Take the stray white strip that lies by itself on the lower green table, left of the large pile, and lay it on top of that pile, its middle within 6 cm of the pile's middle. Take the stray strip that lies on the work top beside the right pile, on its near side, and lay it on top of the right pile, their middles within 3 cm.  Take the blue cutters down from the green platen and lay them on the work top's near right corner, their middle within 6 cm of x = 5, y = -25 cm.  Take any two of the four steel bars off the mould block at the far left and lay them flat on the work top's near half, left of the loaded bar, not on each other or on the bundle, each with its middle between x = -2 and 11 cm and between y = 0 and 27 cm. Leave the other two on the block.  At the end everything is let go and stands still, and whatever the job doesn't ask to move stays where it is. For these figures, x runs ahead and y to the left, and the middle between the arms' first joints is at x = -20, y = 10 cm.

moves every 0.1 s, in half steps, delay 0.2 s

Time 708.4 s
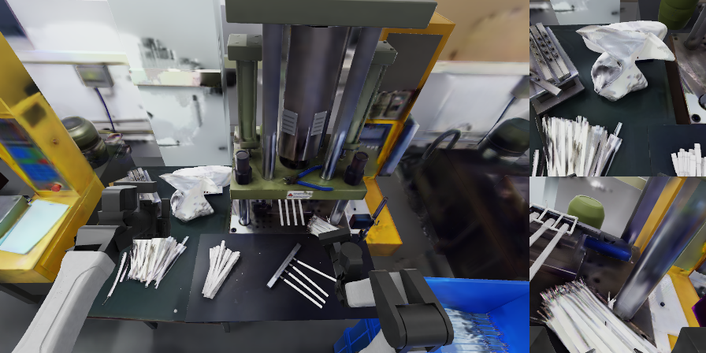C546 R568699366501527596593465508034 L427661350500567574600499501074

R483324493514456501500
R476314500516450499500
R478360506520462497500
R477366501518460496500
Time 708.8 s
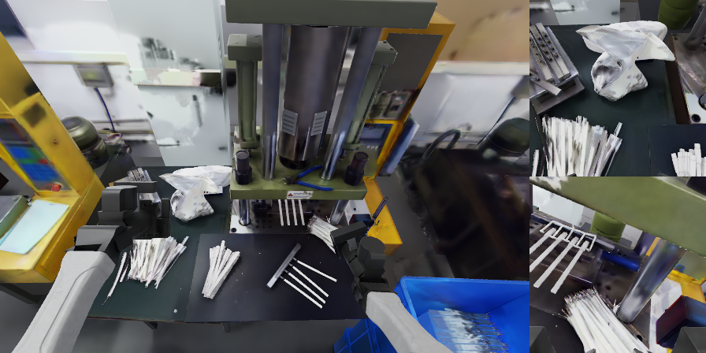C546 R567679360483532593592471527034 L427661350500567574600499501074

R479382492505458494500
R481358492505454494500
R478342506516448492500
R477356515514446491500
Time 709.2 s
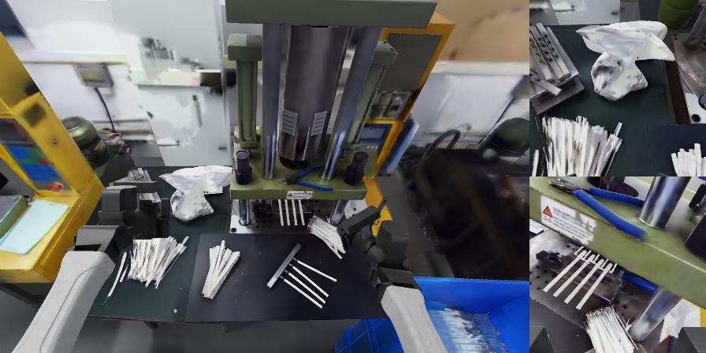C546 R563663357464535586586476546034 L427661350500567574600499501074

R476394530509446491500
R478412541507446490500
R482424556510448490500
R484430567514448488500
